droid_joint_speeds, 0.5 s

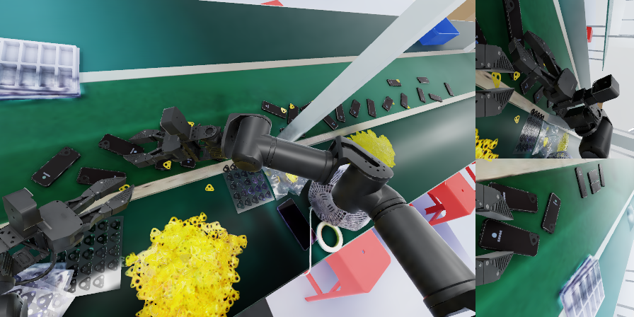R joints -68 -20 85 -68 -66 22 14, 599 114 51, 35 72 -60, 88 -47 -5, 50. L joints -7 41 -6 -100 31 25 -56, 482 158 102, 38 -87 -32, -88 -45 17, 24. Camera 297 162 691, 26 -46 -85, -38 -86 34

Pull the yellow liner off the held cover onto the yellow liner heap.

[0.06, 0.14, 0.03, 0.23, 0.10, -0.14, -0.02, 0.92, 0.20, 0.04, 0.08, -0.25, -0.04, 0.06, 0.09, 0.85]
